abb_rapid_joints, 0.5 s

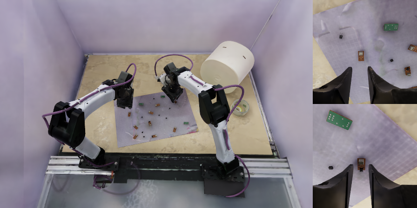R joints 32 132 108 -53 -4 -19, 393 -57 24, 13 18 -98, 78 -63 -2, 26. L joints -21 90 62 -42 -7 -20, 298 200 78, 34 0 -94, 0 -100 0, 26. Camera -139 -23 915, 48 7 -87, 8 -100 -3
T_ROB_R: MoveAbsJ [31.9,132.2,107.8,-53.2,-4.3,-18.6], vmax, fine, tool0;
T_ROB_R: g_MoveTo 25.8;
T_ROB_L: MoveAbsJ [-21.2,90.2,61.8,-41.9,-7.5,-20.2], vmax, fine, tool0;
T_ROB_L: g_MoveTo 25.6;

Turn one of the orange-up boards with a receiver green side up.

T_ROB_R: MoveAbsJ [32.0,132.9,108.5,-52.1,-4.5,-18.4], vmax, fine, tool0;
T_ROB_R: g_MoveTo 26.4;
T_ROB_L: g_MoveTo 26.3;
